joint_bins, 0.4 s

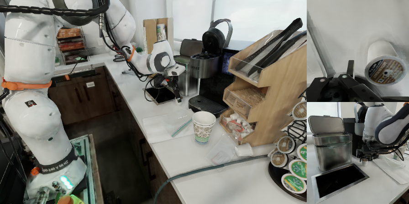R joints 25 24 -9 -116 -16 152 54, 632 155 42, 25 -12 -96, 42 91 0, 73. Camera 199 -516 487, 32 80 -50, 91 -41 -9

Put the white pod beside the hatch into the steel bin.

126 128 130 129 128 127 127 183
